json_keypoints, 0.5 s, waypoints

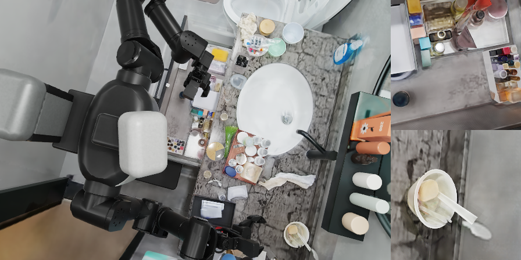R 596 -244 556, 82 9 -56, 13 -99 2, 92. L 165 270 427, -7 -26 -96, -98 20 2, 61. Camera 234 12 1630, -2 7 -100, 97 26 0
{"right": {"points": [497.1, -255.0, 623.7, 588.5, -187.9, 555.2, 603.1, -299.3, 557.7]}, "left": {"points": [173.5, 301.0, 542.9, 124.9, 277.7, 428.2, 204.3, 261.6, 426.5]}}

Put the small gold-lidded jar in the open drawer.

{"left": {"points": [294.2, 255.6, 612.6, 247.6, 235.5, 496.6, 325.5, 214.5, 497.0]}}
